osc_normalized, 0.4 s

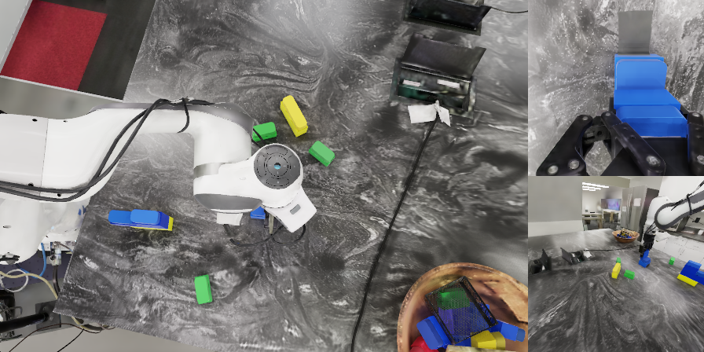R 543 -95 78, 0 0 -100, 29 96 0, 63. Camera 496 -231 961, 4 22 -97, 98 -20 0

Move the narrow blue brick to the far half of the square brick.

[0.001, 0.004, -0.095, 0.000, 0.000, 0.000, 0.01]
